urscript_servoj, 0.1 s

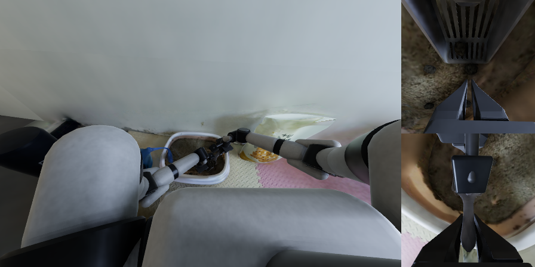R joints -33 31 -56 -82 -34 3 -63, 492 -79 123, -3 18 -98, 85 52 7, 21. L joints -11 18 -50 -88 -13 68 -29, 415 52 34, 6 -8 -100, -85 -53 -1, 8. Torso joints 26. Base. Camera 64 59 753, 69 -1 -72, 0 -100 1
servoj([-0.5815, 0.5345, -0.9803, -1.4320, -0.5899, 0.0607, -1.1081]) # right
rq_move(194) # right
servoj([-0.1867, 0.3094, -0.8657, -1.5403, -0.2283, 1.1888, -0.5058]) # left
rq_move(232) # left
set_torso([0.026])
set_base([0.000, 0.000, 0.0000])

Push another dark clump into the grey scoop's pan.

servoj([-0.5839, 0.5315, -0.9736, -1.4254, -0.5979, 0.0546, -1.0980]) # right
rq_move(255) # right
servoj([-0.1847, 0.3094, -0.8657, -1.5403, -0.2284, 1.1880, -0.5140]) # left
set_base([0.000, 0.000, 0.0003])
